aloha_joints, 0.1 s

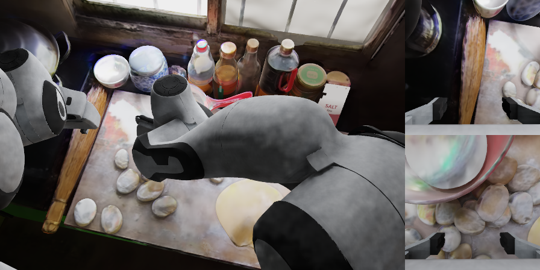R joints 37 35 9 -112 0 143 101, 414 170 78, -10 2 -99, -19 -98 0, 78. L joints -8 8 32 -149 -10 155 67, 401 455 132, 0 0 -100, 17 -99 0, 78. Camera 85 23 889, 44 9 -89, 20 -98 0
[-0.147, 0.136, 0.557, -2.593, -0.180, 2.702, 1.178, 1.00, 0.644, 0.606, 0.166, -1.955, -0.008, 2.496, 1.757, 1.00]

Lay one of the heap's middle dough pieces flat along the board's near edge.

[-0.147, 0.136, 0.557, -2.593, -0.180, 2.702, 1.178, 1.00, 0.639, 0.621, 0.174, -1.940, 0.015, 2.498, 1.756, 1.00]
